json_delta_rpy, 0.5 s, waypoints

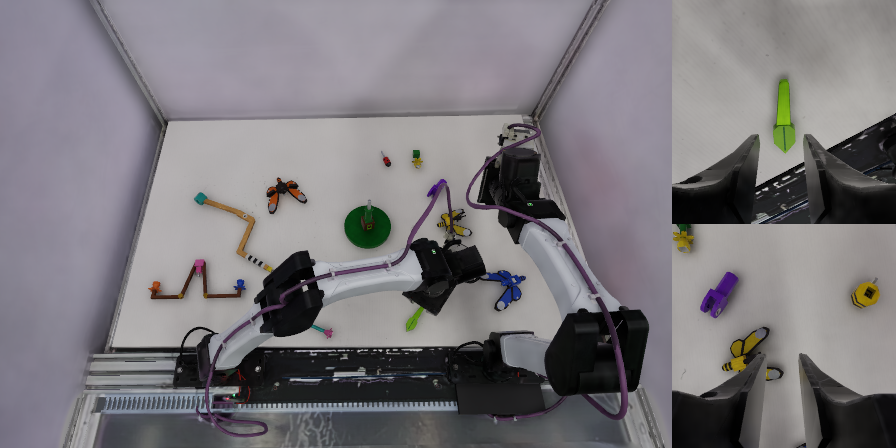R 364 -315 182, 80 -13 -59, -15 -99 2, 26. L 135 -154 65, 20 -18 -96, -61 -79 2, 32. Camera -150 17 968, 48 2 -88, -1 -100 -3

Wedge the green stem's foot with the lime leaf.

{"left": {"position": {"x": -9.2, "y": 2.4, "z": -6.7}, "rotation": {"roll": 1.7, "pitch": 0.2, "yaw": -0.7}}}
